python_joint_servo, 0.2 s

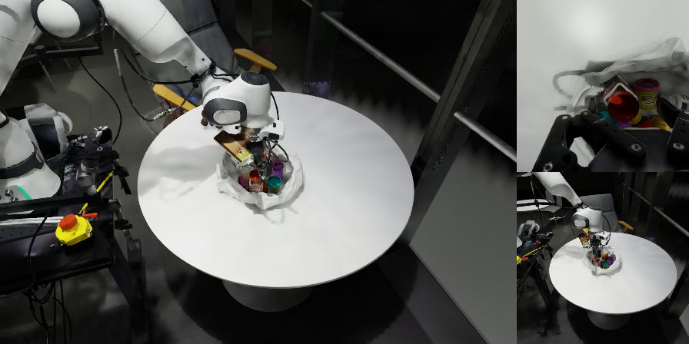R joints -3 43 -3 -102 3 146 -32, 639 -65 111, -2 0 -100, -41 91 1, 80. Camera 452 -835 901, 18 69 -70, 97 -26 0
arm.servo_j([-0.054, 0.752, -0.052, -1.788, 0.050, 2.541, -0.557])
arm.gripper.move(0.080)

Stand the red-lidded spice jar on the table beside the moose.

arm.servo_j([-0.056, 0.778, -0.051, -1.768, 0.051, 2.568, -0.560])
